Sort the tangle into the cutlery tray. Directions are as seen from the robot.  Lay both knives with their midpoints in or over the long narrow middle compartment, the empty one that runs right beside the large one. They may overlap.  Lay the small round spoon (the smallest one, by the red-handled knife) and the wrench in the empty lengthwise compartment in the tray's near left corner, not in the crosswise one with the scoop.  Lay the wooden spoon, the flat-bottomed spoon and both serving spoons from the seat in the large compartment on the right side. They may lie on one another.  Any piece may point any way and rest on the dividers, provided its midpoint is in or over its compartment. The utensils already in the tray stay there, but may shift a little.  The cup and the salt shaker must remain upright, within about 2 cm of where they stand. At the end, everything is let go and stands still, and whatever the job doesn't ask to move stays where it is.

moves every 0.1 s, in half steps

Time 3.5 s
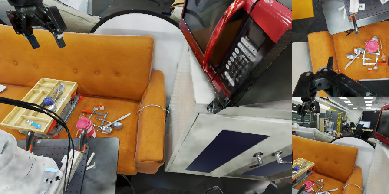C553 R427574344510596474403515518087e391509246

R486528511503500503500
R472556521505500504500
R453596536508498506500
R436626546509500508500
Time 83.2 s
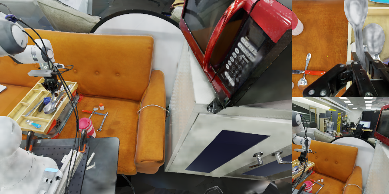C553 R346706403500585447400505507015e374569352

R423574569494516511490
R445578555494514511490
R464574541495512509490
R477566528496510507490
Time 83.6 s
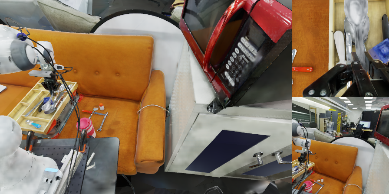C553 R338714410496584447401503512015e371587353

R485554519496508507490
R487544513496506507490
R488532508495504506490
R491526505496504505490
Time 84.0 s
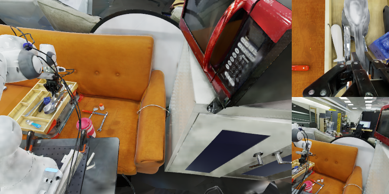C553 R337720412495584446401502513015e371598352

R492522504496504505490e503554490
R494522501498504506490
R496516499496504505490e505536494
R496514499496506505490
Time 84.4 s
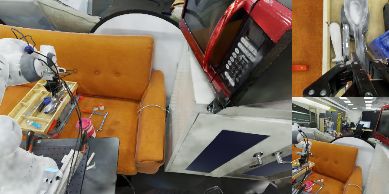C553 R336722412495584447401502513015e371601352

R497510500496506505514
R496508499496504505511
R497508497496504505511
R497508497496504505500
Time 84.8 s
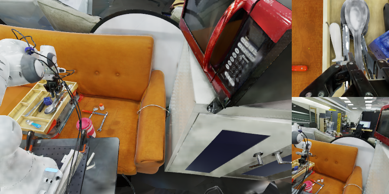C553 R336722412495584446401502514026e371602352

R496508502498504506500
R496504507499504504500
R498498512
R500494510
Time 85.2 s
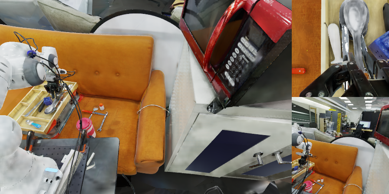C553 R336724412493583445401501515026e372605351

R499494507
R500496503
hold
hold
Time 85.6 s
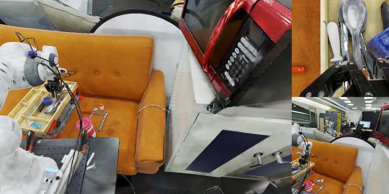C553 R336723413492583445401500516026e372604351

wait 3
R501462498
R501422498
R537406489506500499500
R550414484506500499500
R596414462510500498500
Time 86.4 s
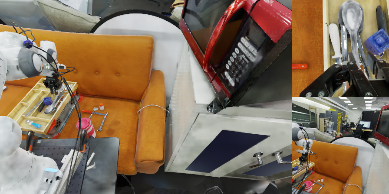C553 R337715415491585448401499517026e374593353

R640436439513500497500
R673452417514498496500
R697482372506498492506
R705514331502496491506
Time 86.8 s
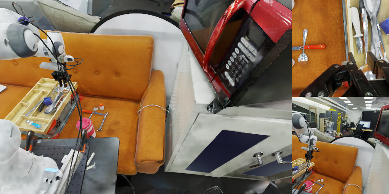C553 R358705422489592461402497519030e382572354

R696554317500496490507
R683570329505496491500
R659580374513496493500
R641578416521494494500
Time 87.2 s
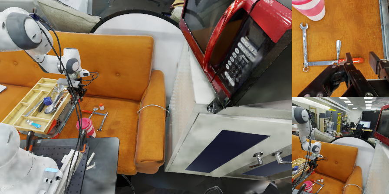C553 R385719401492592463402500521034e391565354

R626588443522494495500
R617604458522494495500
R612620464522494495500
R611630469521494494500
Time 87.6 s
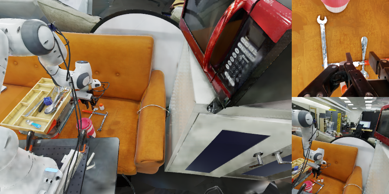C553 R403735394493596472402499522034e399571355

R601622474521494494500
R591612484519494495500
R575592497517492495500
R562574504515492494500
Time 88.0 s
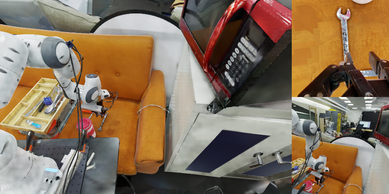C553 R415751388494597478403500523034e406583355

R541546513511492496500
R524524515508492496500
R515508517507492498500
R510500516507492498500
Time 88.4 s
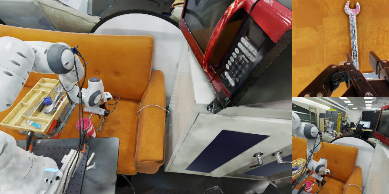C553 R418755388495598480403500523034e408588355

R510498513505492497500
R510498510505492497500
R508498506504492498500
R507500504501494498500
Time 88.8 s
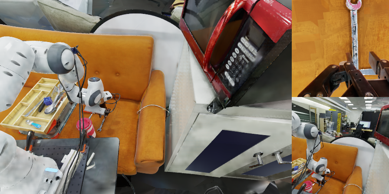C553 R419755390496598482402500520034e408588355

R506500499
R504500498
hold
hold
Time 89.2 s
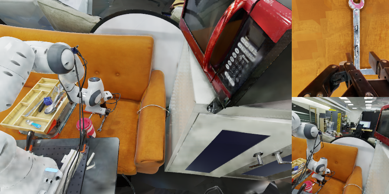C553 R419755390497598482402500519034e408589355

hold
R498506496
R497512495
R497514495
R497518497
R497520500
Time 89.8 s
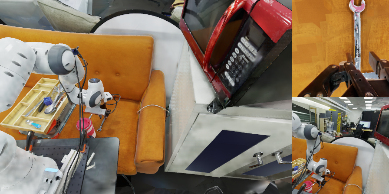C553 R419757388497598482402500519034e408590355

R497518503
R496520505
R498522506
R496520507
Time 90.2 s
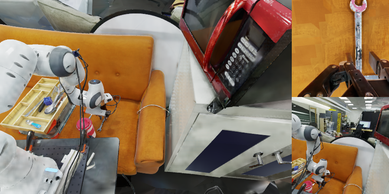C553 R419759388497598482402500519034e408592355

R496520507
R498518506
R498518506
R498516506
